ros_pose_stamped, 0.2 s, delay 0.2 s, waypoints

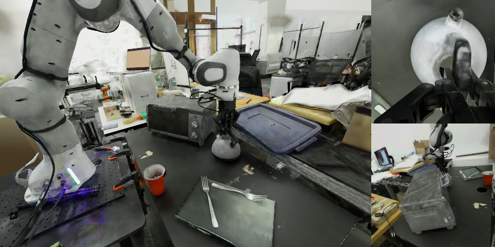R 630 -178 136, 0 0 -100, 99 -13 0, 22. Camera 176 -647 485, 42 80 -42, 86 -50 -8
pose: {position: {x: 0.6305, y: -0.1781, z: 0.1361}, orientation: {x: 0.751, y: 0.660, z: 0.000, w: 0.001}}
gripper: {position: 0.0215}

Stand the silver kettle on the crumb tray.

pose: {position: {x: 0.5521, y: -0.2945, z: 0.1761}, orientation: {x: 0.694, y: 0.720, z: -0.002, w: -0.002}}
gripper: {position: 0.0000}
